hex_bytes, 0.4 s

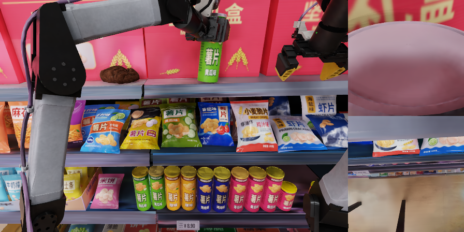R 340 109 498, 3 88 47, 100 0 -6, 93. L 121 2 651, 54 22 81, 83 4 -56, 68. Camera 427, -1 40 92, 100 3 0

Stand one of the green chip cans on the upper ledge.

8008008008008008000007367FC8087F9776803558
